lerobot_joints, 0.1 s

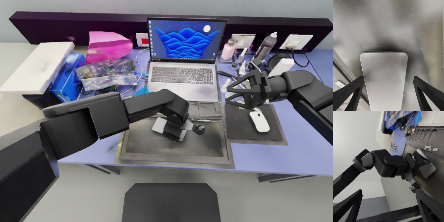R joints -19 45 30 -94 -118 2 66, 489 -167 249, 2 95 -30, 17 -30 -94, 84. L joints 44 -9 -79 69 30 -51 -69, 461 -8 32, -1 1 -100, -92 40 2, 79. Torso joints 26. Base. Camera 218 27 617, 50 0 -86, 0 -100 0
{"right_j1.pos": -18.8, "right_j2.pos": 45.1, "right_j3.pos": 30.0, "right_j4.pos": -93.7, "right_j5.pos": -118.0, "right_j6.pos": 2.5, "right_j7.pos": 66.3, "right_grip.pos": 84, "left_j1.pos": 43.8, "left_j2.pos": -9.2, "left_j3.pos": -78.9, "left_j4.pos": 68.6, "left_j5.pos": 30.1, "left_j6.pos": -51.2, "left_j7.pos": -69.2, "left_grip.pos": 79, "t1.pos": 25.6, "forward.pos": 0.0, "left.pos": 0.0, "turn_left.pos": 0.0}

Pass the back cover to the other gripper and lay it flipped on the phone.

{"right_j1.pos": -18.8, "right_j2.pos": 45.1, "right_j3.pos": 30.0, "right_j4.pos": -93.7, "right_j5.pos": -118.0, "right_j6.pos": 2.5, "right_j7.pos": 66.3, "right_grip.pos": 86, "left_j1.pos": 44.1, "left_j2.pos": -11.1, "left_j3.pos": -78.5, "left_j4.pos": 72.1, "left_j5.pos": 33.4, "left_j6.pos": -51.3, "left_j7.pos": -72.3, "left_grip.pos": 80, "t1.pos": 25.6, "forward.pos": 0.0, "left.pos": 0.0, "turn_left.pos": 0.0}
